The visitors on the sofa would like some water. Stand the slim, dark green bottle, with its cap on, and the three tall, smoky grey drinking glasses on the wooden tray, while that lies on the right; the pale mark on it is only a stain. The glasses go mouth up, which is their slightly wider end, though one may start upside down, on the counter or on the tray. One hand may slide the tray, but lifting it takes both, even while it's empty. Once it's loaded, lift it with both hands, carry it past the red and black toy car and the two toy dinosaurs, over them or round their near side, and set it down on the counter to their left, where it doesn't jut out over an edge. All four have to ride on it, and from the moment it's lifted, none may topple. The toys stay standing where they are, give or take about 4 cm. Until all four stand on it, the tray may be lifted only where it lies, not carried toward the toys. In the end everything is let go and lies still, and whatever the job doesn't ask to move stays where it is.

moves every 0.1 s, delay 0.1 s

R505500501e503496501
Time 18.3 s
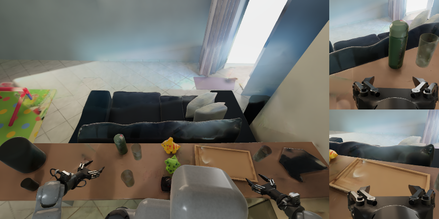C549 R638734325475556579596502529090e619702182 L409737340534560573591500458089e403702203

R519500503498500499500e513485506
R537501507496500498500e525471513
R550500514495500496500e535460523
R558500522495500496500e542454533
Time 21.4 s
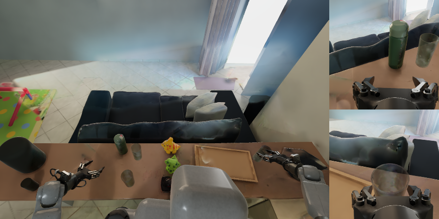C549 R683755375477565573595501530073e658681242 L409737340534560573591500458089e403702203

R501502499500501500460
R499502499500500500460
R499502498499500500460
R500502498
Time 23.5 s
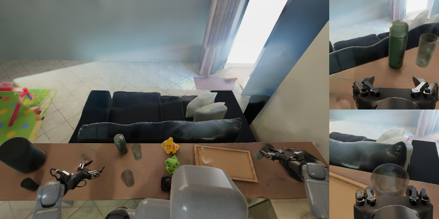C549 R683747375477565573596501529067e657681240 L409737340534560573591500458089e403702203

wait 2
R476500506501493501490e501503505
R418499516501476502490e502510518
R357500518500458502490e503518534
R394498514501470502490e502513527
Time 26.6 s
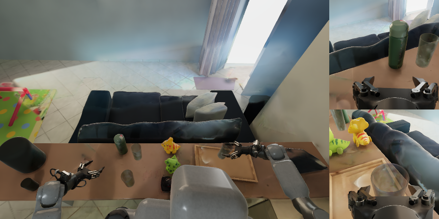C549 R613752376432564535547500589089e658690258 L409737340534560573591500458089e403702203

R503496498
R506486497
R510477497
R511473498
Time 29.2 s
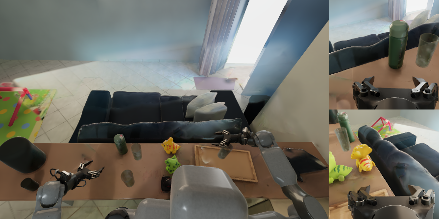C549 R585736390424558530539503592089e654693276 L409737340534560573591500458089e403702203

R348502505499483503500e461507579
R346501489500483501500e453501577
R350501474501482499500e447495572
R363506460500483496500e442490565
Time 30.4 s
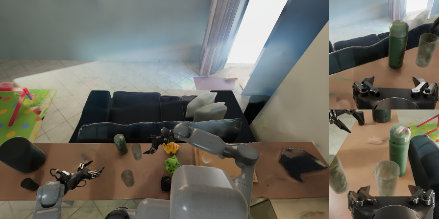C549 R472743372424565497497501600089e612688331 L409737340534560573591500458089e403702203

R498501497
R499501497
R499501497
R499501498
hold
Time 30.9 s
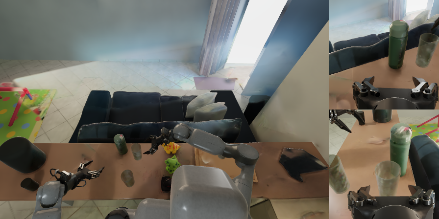C549 R472743372424565497496501600089e611688331 L409737340534560573591500458089e403702203

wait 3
R495504499
R491507499
R485513499
R481516500e483493508
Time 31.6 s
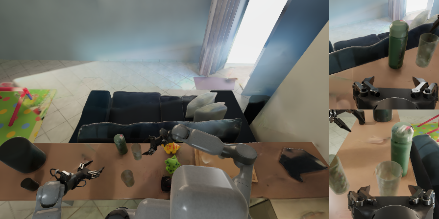C549 R470745371424565497496500600089e609689332 L409737340534560573591500458089e403702203

R479518498e480490509
R480518499
R480516499
R481515498
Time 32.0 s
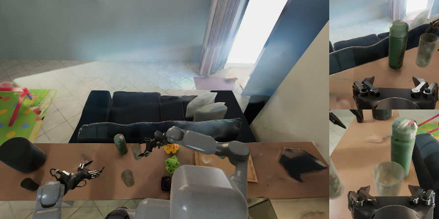C549 R462752371424565497496500600089e602688335 L409737340534560573591500458089e403702203

R487511498e486497505
R491507499e490492503
R497503502500500500460
R499500502500500500460
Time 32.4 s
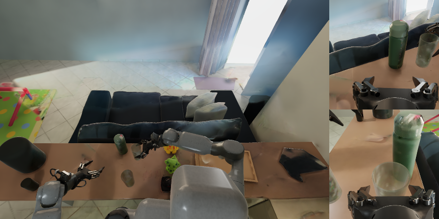C549 R457756370424565496496501600084e598688337 L409737340534560573591500458089e403702203

R500499502500501500460
R500499501500500500460
R500499500500500500460
R500499501500500500460
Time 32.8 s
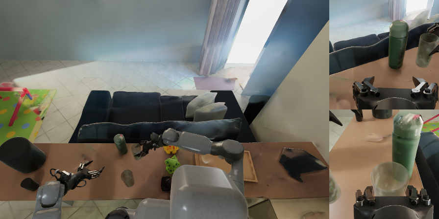C549 R457756370424565497496501600067e597688337 L409737340534560573591500458089e403702203

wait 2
R500492500
R500485500
R499477500e501480500
R499474500e501477500
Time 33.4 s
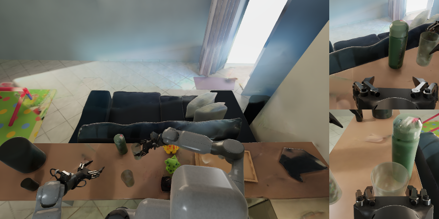C549 R457752370424565496496502600067e597685337 L409737340534560573591500458089e403702203

R500483501
R500492500
R500497499
R500497499
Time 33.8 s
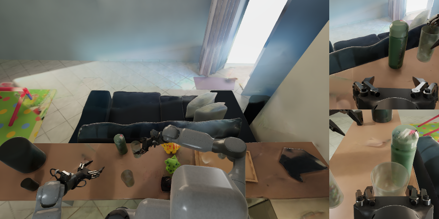C549 R457748371424565497496501600067e597681337 L409737340534560573591500458089e403702203

R499498499
R499498499
R500498499
R500498499
R499498499
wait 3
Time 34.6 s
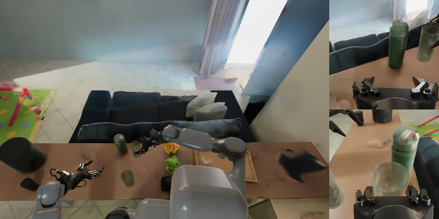C549 R456747371424565497496501600067e598681337 L409737340534560573591500458089e403702203

hold
R504498501499501501490e505501499
R514493502498501503490e517501495
R529486504497502505490e532501489
R544479506496504507490e547501481
R554472506495506509490e558502472
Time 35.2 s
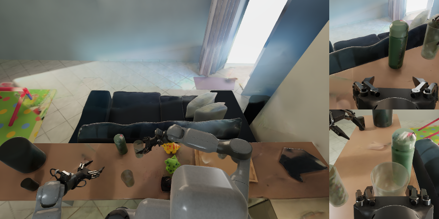C549 R466742370420559495498505600067e609681331 L409737340534560573591500458089e403702203

R562466504495507511490e564502463
R567462500496507513490e567502454
R570460495497507513490e565503445
R570459490498507513490e560503439
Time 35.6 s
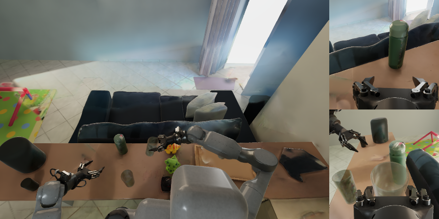C549 R487729368411546498503511599067e629682318 L409737340534560573591500458089e403702203

R565459486499507513490e553504435
R559462484500506512490e544504435
R550466482500506510490e534504439
R541473483501505508490e526503447
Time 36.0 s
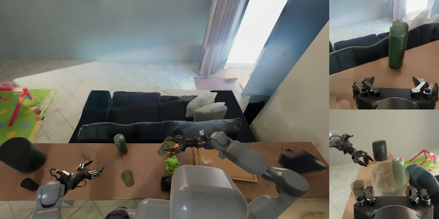C549 R511713361405530504508513599067e648683294 L409737340534560573591500458089e403702203

R530479485502504506490e517502458
R518488492501503504490e510502474
R508495497e504501489
R502500500
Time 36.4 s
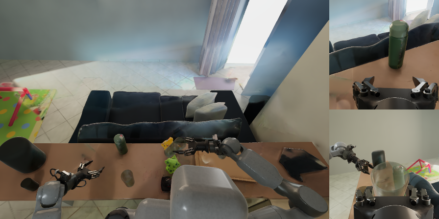C549 R521705356403522509512511599067e655684279 L409737340534560573591500458089e403702203

hold
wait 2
R506504502499501499490e501500496
R521512508499506496490e505501483
R543523517499513492490e509502465
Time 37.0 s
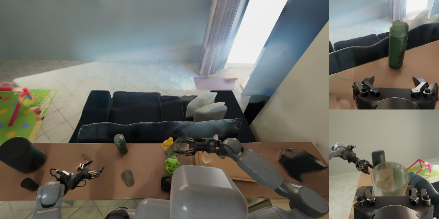C549 R523706356403523510513512598067e655684276 L409737340534560573591500458089e403702203

R564532521499518490490e511503448
R582538520499522488490e509504435
R596542516497526486490e505506425
R605543507496528486490e498506420
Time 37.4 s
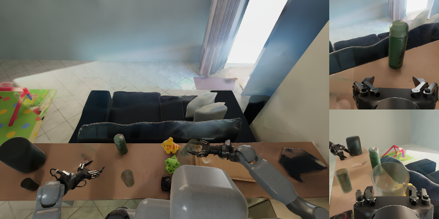C549 R555723363417542537545509589067e657686252 L409737340534560573591500458089e403702203

R607543497496528486490e491506419
R604541487495527487490e484507423
R594535479494525489490e480507431
R580528476495522491490e479506442
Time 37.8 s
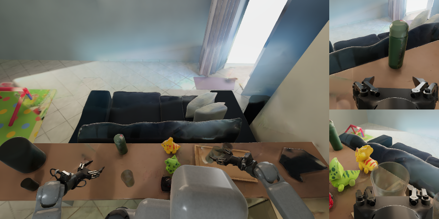C549 R596740358445559559575504566067e653688225 L409737340534560573591500458089e403702203

R559520478496516493490e481504456
R535513484498510496490e487503474
R514505493500504499490e494501488
R503501498
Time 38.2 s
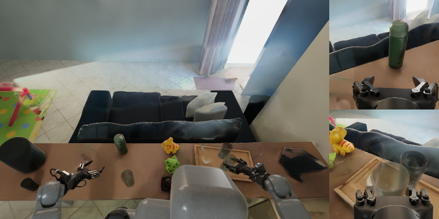C549 R612745352459564565585501553067e647689211 L409737340534560573591500458089e403702203

hold
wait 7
R501505500
R500510500
R500514499
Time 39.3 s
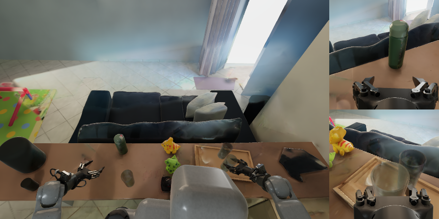C549 R612746352459564565585501553067e647689211 L409737340534560573591500458089e403702203

R499516499e503489504
R499513500e503488505
R499511498
R499505500499500500524
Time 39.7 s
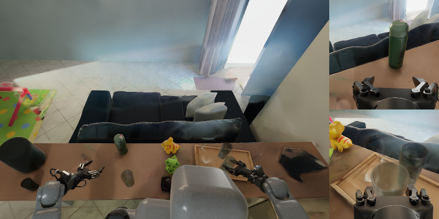C549 R612751351459564565585501553067e648686212 L409737340534560573591500458089e403702203

R499503500499500500524
R499501500500500500521
R499501500500500500506
R500498499
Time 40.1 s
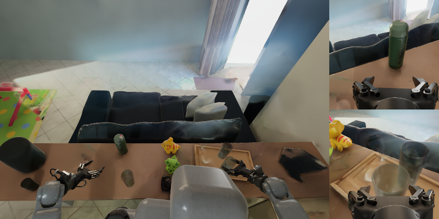C549 R612752352459564565585501553089e648686212 L409737340534560573591500458089e403702203

R501496497
R503486494e496492493
R505479491e494491489
R505477492
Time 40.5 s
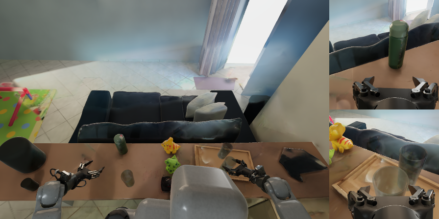C549 R613748350459564564585501553089e647685210 L409737340534560573591500458089e403702203

R504475494
R502473496
R502472498e497490495
R501478499e498485497
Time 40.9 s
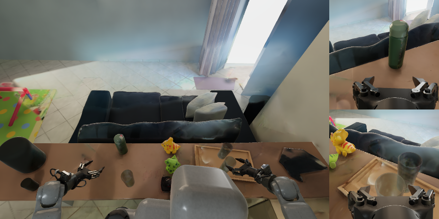C549 R614738348459565564585501553089e645683207 L409737340534560573591500458089e403702203

R501489497
R500496497
hold
hold
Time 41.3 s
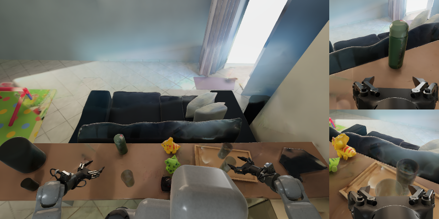C549 R615733348459564565585500553089e645680207 L409737340534560573591500458089e403702203

R499501499
R499501499
hold
L501501503e498499501
L505505511503502500500e494497505
L511510520506505499500e488494511
L514516527507506498500e483491516
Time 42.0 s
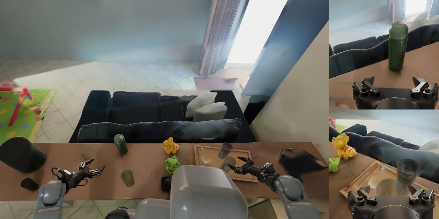C549 R615733348459565565585501553089e645680207 L411739345537556575589502455089e401701206

L517520532508506497500e479489521
L521522532509505496500e478489524
L521524530510503495500e479488525
L520525526509501493500e480488527
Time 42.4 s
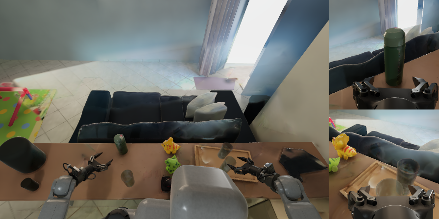C549 R615733348459565564585501553089e645680207 L419744358544543579586505449089e394697213

L517526521507499493500e481489528
L512525516506498494500e484491526
L509522510505498494500e487493523
L505518506503498495500e491494518
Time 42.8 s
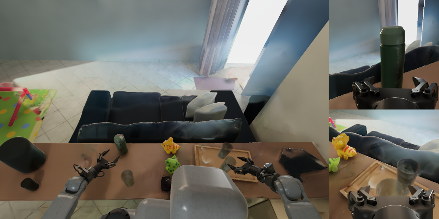C549 R615733348459565564585501553089e645680207 L426753367546527584587502451089e387693224

L502512503501498497500e495496511
L500506501e498498504
L499503499
hold
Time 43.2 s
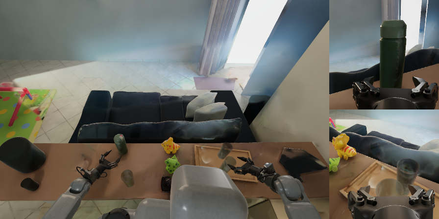C549 R615733348459565564585501553089e645680207 L427756368546525585588500453089e384692229

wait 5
L503501505
L505502510
L507502513
L506503513
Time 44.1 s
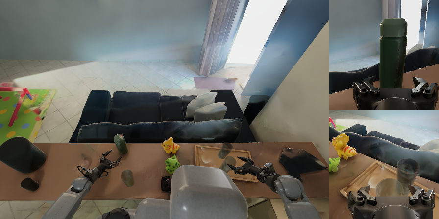C549 R615733348459565564585501553089e645680207 L428757370546525585588500453089e383692231

L506503513
L505502511
L505502512
L506503513
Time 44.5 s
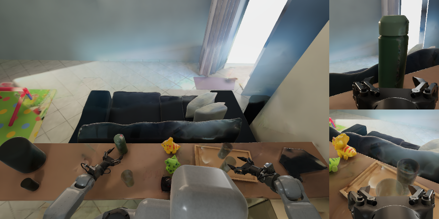C549 R615733348459565564585501553089e645680207 L430759375546525585588500453089e381692238

L506502513
L505502511
L505502512
L506503512
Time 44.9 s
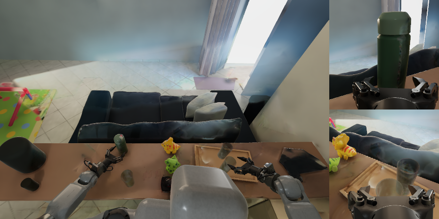C549 R615733348459565564585501553089e645680207 L433760380546525585588500453089e379691245

L506503512
L504502509
L503501508
L503501508
